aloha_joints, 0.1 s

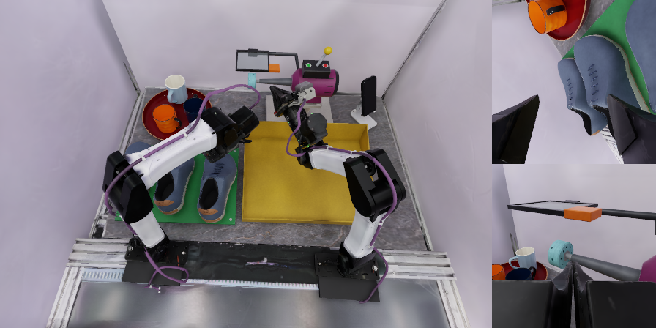R joints 27 107 60 70 -6 1, 470 -32 297, 76 53 39, 57 -82 1, 0. L joints -43 96 89 -72 -45 11, 306 188 226, 59 41 -69, -51 -47 -72, 83. Camera -165 19 903, 50 2 -86, 7 -100 2
[-0.757, 1.669, 1.553, -1.249, -0.790, 0.198, 1.00, 0.473, 1.871, 1.040, 1.228, -0.109, 0.022, 0.00]

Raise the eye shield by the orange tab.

[-0.757, 1.669, 1.553, -1.249, -0.790, 0.198, 1.00, 0.480, 1.930, 1.214, 1.124, -0.102, 0.023, 0.00]
